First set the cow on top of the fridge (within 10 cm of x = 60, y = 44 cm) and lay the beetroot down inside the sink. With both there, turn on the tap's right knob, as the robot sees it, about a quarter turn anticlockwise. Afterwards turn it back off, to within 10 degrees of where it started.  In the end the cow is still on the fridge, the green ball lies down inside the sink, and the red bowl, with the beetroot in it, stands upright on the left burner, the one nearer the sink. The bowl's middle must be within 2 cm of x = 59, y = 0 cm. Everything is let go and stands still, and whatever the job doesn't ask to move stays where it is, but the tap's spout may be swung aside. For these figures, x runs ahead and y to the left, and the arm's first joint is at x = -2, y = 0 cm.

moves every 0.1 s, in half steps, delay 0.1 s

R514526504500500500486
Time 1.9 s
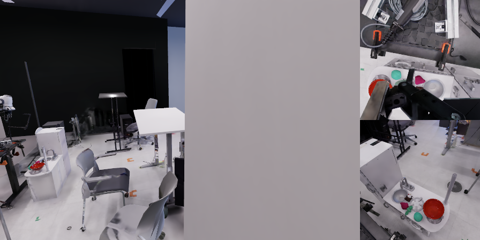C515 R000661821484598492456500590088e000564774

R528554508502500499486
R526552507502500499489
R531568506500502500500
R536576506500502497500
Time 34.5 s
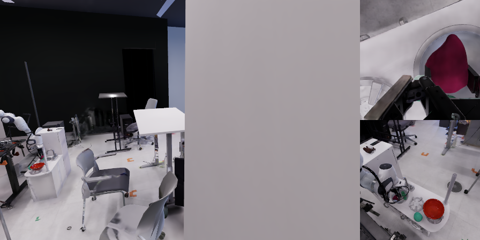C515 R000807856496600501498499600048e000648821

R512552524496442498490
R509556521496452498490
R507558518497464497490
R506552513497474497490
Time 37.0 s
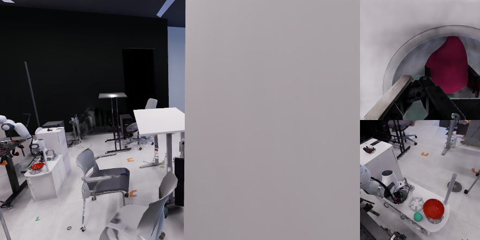C515 R000824860497600498467501594048e000670821

hold
hold
hold
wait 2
R499502498501500502525
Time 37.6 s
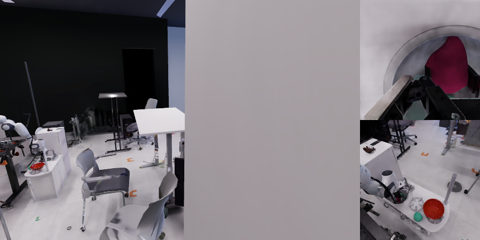C515 R000824860497600498467501594048e000670821

R499502498501500502525
R497500500501500502525
R501498502502500499519
R508492506502500499510
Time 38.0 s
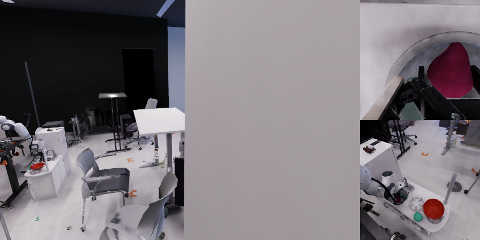C515 R000826859496600497467501594072e000670821

R512488508
R510490510
R508492506
R503494503
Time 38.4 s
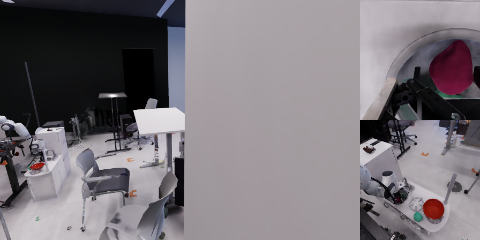C515 R000825859497600498467501594073e000670821

R500496503
R498496501
R498496501
R498496501
R496498501
R494498499
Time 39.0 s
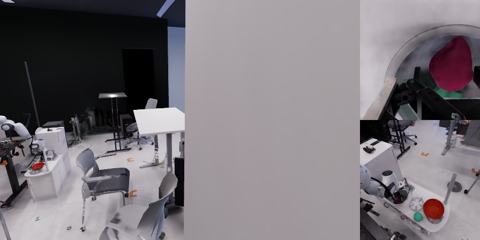C515 R000825860497600498467501594073e000669821

R494468499
R497438500
R495414497504512502500
R492400491507526502500
R485406481509540505500
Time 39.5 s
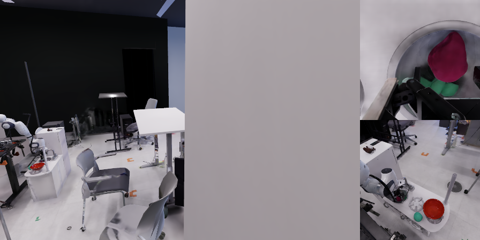C515 R000817860498600499470500596073e000662821

R478416474512550505500
R479428468514554507500
R484436464515556506500
R492442462514558504463
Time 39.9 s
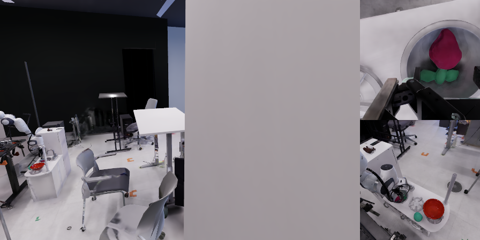C515 R000806857496600506494494600073e000649818

R502444462514560504463
R508446462514560504466
R514448463514560504475
R521452465514560504485
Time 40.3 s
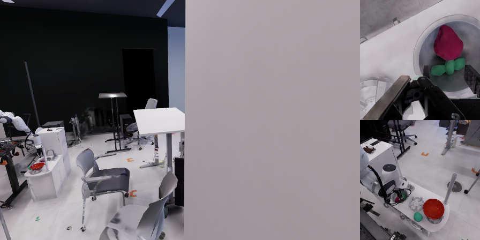C515 R000799851496599514522487597042e000641811

R527456467514560504494
R539464475514560504500
R547470482515560503500
R555478491515560503500
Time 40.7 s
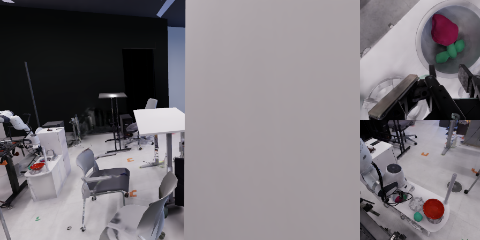C515 R004794846499598521548482586036e000637805

R559484496514560501500
R565492501514560501500
R570496507514560501500
R574504512514562501500
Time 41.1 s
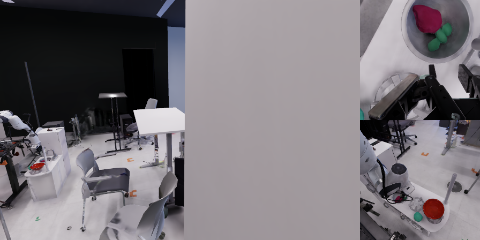C515 R010791845503596526568479571036e000636801

R577512512515562503500
R575520513515562503500
R575524513514560501500
R560526510511546501500
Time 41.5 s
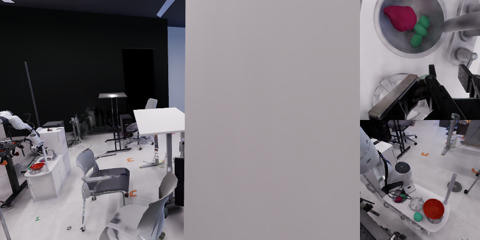C515 R019789847509595531586477545036e000639801

R554526510510542500500
R550526511510538500500
R549524512509536498500
R544522510507532499500
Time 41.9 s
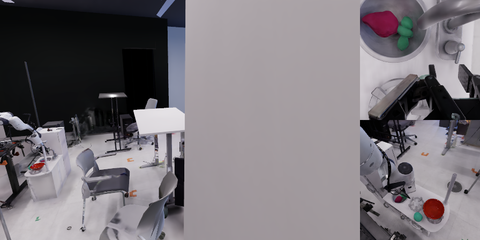C515 R025790848513593533593477529036e000642801

R542522510506530498500
R538522508506528498500
R536522506506528498500
R536522506503526497500
